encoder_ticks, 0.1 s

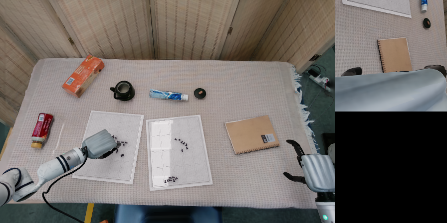R joints 2 -67 5 -88 -88 86 -5, 332 -424 196, 49 42 -77, 85 -5 52, 103, tips -17 69 145, -20 159 147, -29 79 93, -42 84 75, -56 85 63. L joints -53 -72 16 -74 99 56 -8, 397 216 86, -19 -21 -96, 64 -76 4, 3, tips 4 100 109, 24 110 139, 24 81 82, 39 86 72, 57 83 68. Camera 208 -20 875, 42 1 -91, -2 -100 -2
2072,1282,2101,1043,1044,3024,1990,103,-17,69,145,-20,159,147,-29,79,93,-42,84,75,-56,85,63,1441,1225,2227,1202,3169,2689,1961,3,4,100,109,24,110,139,24,81,82,39,86,72,57,83,68

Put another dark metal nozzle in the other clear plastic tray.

2072,1282,2101,1043,1044,3024,1990,103,-17,69,145,-20,159,147,-29,79,93,-42,84,75,-56,85,63,1390,1273,2167,1041,3053,2599,2097,0,4,100,109,24,110,139,24,81,82,39,86,72,57,83,68
